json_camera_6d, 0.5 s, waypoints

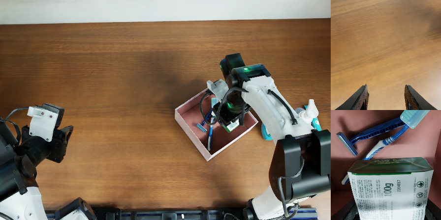R 195 22 872, -1 40 92, 81 -53 24, 53. L -262 46 707, 24 -40 89, 95 28 -13, 35. Camera 920, -1 -37 -93
{"right": {"position": [0.195, 0.022, 0.872], "rotation": [-0.583, -0.747, 0.319, 0.812, -0.532, 0.239], "gripper": 0.053}, "left": {"position": [-0.262, 0.046, 0.707], "rotation": [0.201, -0.873, -0.445, 0.951, 0.283, -0.126], "gripper": 0.035}}

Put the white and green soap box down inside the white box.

{"right": {"position": [0.189, 0.050, 0.900], "rotation": [-0.566, -0.759, 0.321, 0.824, -0.517, 0.231], "gripper": 0.039}, "left": {"position": [-0.262, 0.046, 0.706], "rotation": [0.198, -0.873, -0.445, 0.952, 0.279, -0.124], "gripper": 0.035}}
